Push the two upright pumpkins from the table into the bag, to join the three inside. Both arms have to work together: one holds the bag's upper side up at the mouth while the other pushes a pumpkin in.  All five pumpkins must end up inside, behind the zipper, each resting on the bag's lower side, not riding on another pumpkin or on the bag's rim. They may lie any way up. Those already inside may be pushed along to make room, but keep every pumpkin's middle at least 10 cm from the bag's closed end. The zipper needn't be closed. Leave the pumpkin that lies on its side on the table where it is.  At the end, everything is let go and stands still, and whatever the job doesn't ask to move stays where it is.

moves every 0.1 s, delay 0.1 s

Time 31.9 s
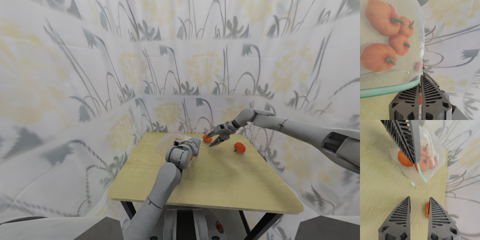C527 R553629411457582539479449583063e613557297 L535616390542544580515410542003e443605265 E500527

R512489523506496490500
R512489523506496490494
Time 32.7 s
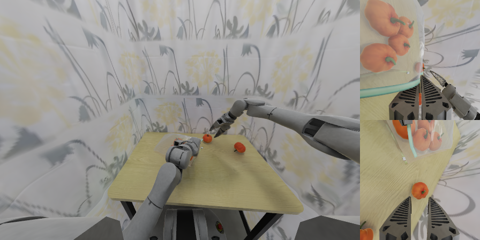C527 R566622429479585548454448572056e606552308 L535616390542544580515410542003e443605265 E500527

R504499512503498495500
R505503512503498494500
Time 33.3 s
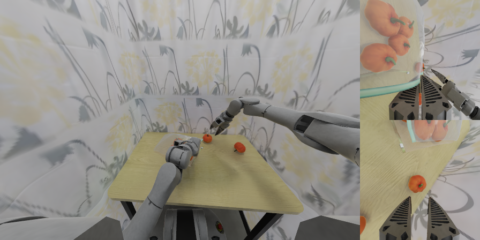C527 R569624435485584551448449569056e603552310 L535616390542544580515410542003e443605265 E500527

R503502505501499497500
R503502505501499497500
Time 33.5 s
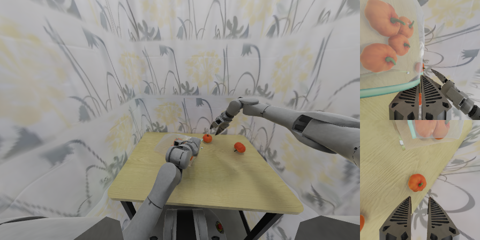C527 R569624436486584552447449568056e602552311 L535616390542544580515410542003e443605265 E500527

R503502505501499497500
R502502505501498497500
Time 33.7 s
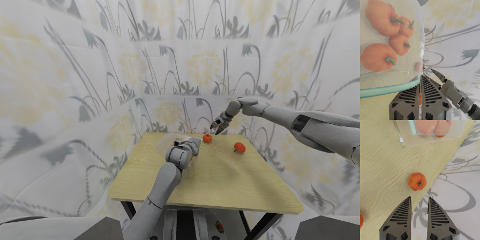C527 R570625437487584552447450568056e602552311 L535616390542544580515410542003e443605265 E500527

R501501503
hold
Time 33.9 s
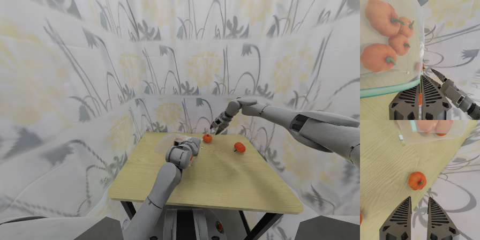C527 R570625437488584553445450567056e601552312 L535616390542544580515410542003e443605265 E500527

hold
hold
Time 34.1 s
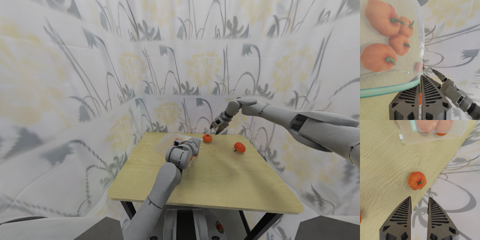C527 R570625437488584553445450567056e601552312 L535616390542544580515410542003e443605265 E500527

R499515503
R496529506501498499500
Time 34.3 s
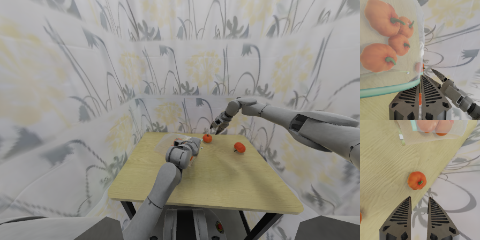C527 R570626439488584553445450566056e600552312 L535616390542544580515410542003e443605265 E500527

R496527502
R496526500
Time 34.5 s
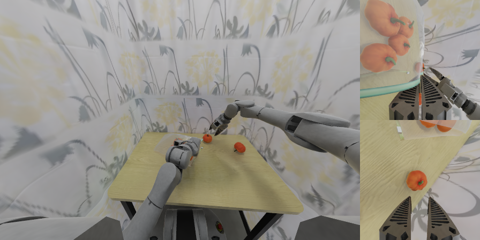C527 R569631440488583554444449565056e598554313 L535616390542544580515410542003e443605265 E500527

R497528502
R494528498
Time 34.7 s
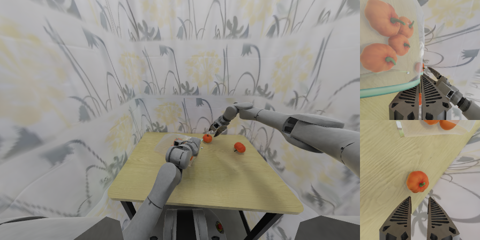C527 R568636441487583554444449565056e596555314 L535616390542544580515410542003e443605265 E500527

R492522496
R492514491499496500500
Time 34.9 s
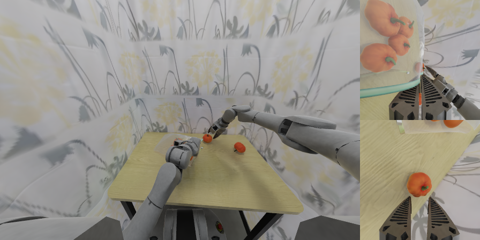C527 R567639440487583554443449565056e595556314 L535616390542544580515410542003e443605265 E500527

R492508486499492500500
R492505480499486499500
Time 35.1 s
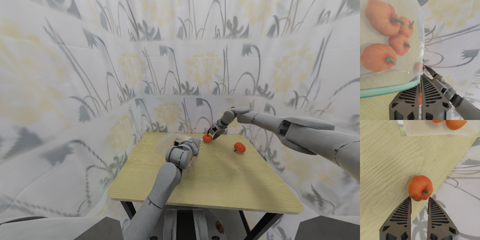C527 R565640438484583553440449562056e596557313 L535616390542544580515410542003e443605265 E500527

R493504477499482499500
R496502476499483499500
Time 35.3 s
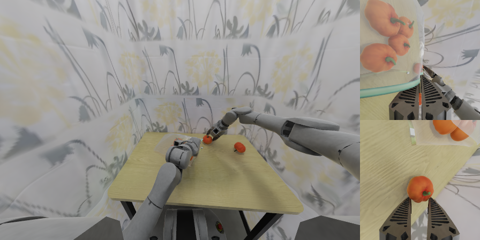C527 R562641433478584550432450554056e598556312 L535616390542544580515410542003e443605265 E500527

R499499477499486500500
R501500476499490500500
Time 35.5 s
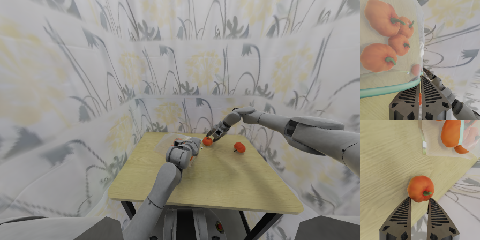C527 R561641427472584546427451546056e600555311 L535616390542544580515410542003e443605265 E500527

R502500475499493499500
R503501474499496499500
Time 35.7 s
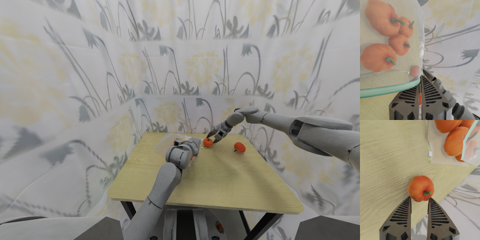C527 R561640424471584545425451544056e603555309 L535616390542544580515410542003e443605265 E500527

R504504472498499500500
R505504472497502501500
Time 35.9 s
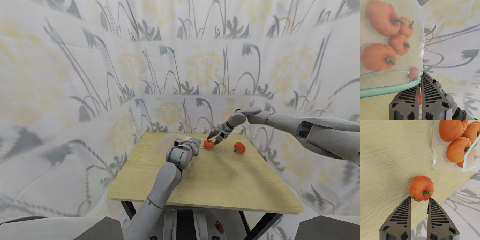C527 R561640418471585544424452543056e607555305 L535616390542544580515410542003e443605265 E500527

R505503472496503502500
R504503469493504503500
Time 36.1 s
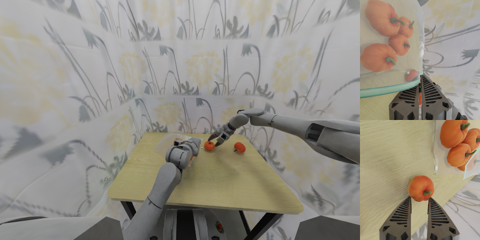C527 R562641411470586541425452546056e611554301 L535616390542544580515410542003e443605265 E500527

R503504467492505503500
R502503466491507504500
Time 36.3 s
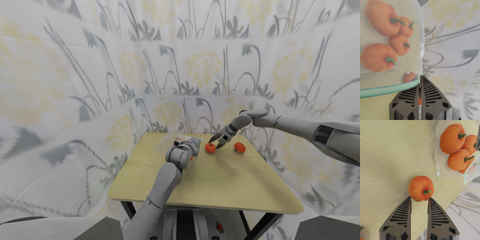C527 R562641406469587538427453550056e614554299 L535616390542544580515410542003e443605265 E500527

R501503464490509505500e513505480
R500503463490512506500e515505476
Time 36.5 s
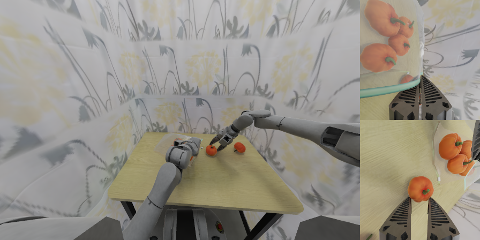C527 R561640400468588535432453557056e616555295 L535616390542544580515410542003e443605265 E500527

R498507458490514507500
R501506472493509504500
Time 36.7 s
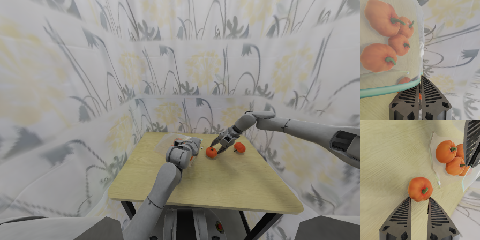C527 R560641392467589532441454567056e619555290 L535616390542544580515410542003e443605265 E500527

R498504474493508504500
R490502469492510506500
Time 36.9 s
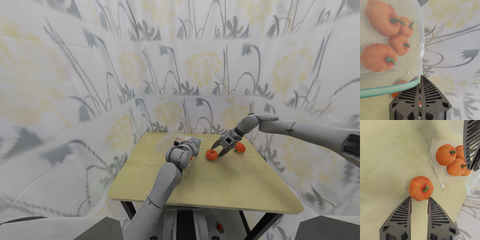C527 R559641389466589530445455570056e621554287 L535616390542544580515410542003e443605265 E500527

R493503474493508504500
R491503476493509504500
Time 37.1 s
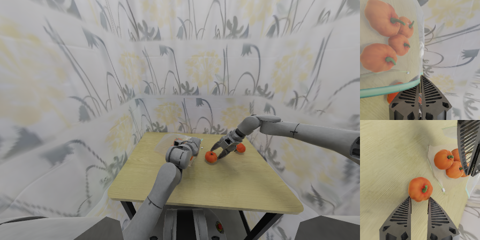C527 R557641383464589528451457575056e623554284 L535616390542544580515410542003e443605265 E500527

R484502474492513506500
R483503476492517506500
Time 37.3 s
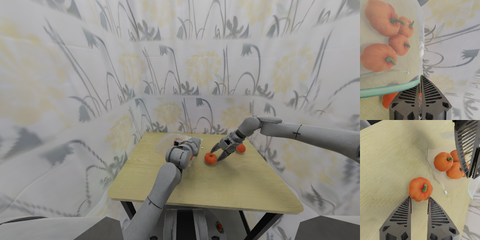C527 R554641379463589526459459581056e624554282 L535616390542544580515410542003e443605265 E500527

R485503482494518505500
R485502487495519504500
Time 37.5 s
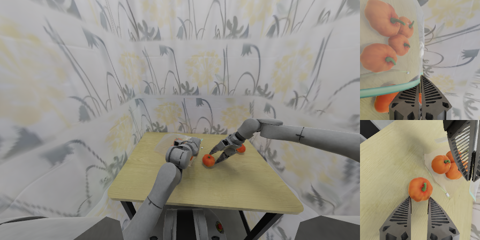C527 R550641377462588528472461587056e625553279 L535616390542544580515410542003e443605265 E500527

R484503490495519505500
R481503495495518507500
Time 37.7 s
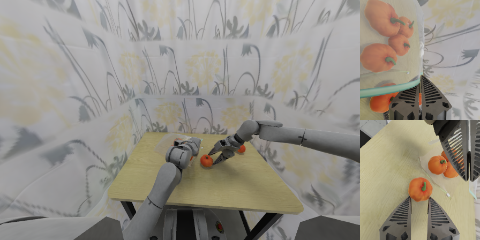C527 R547640376463588530485462591056e625553278 L535616390542544580515410542003e443605265 E500527

R480503498495517508500
R478503503495513511500e495514500
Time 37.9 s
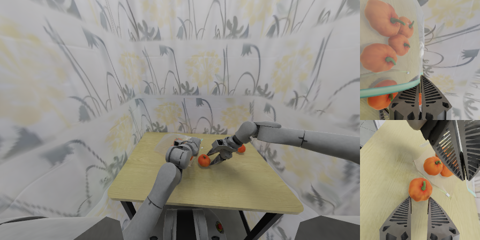C527 R544640377462587532499464593056e625554278 L535616390542544580515410542003e443605265 E500527

R477503506495510514500e495516499
R478510504495507517500
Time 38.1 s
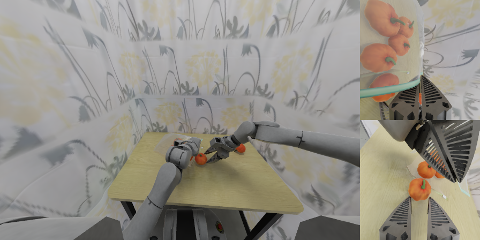C527 R539639379456583534509467594056e624557278 L535616390542544580515410542003e443605265 E500527

R478506507497504518500
R479503510498502519500
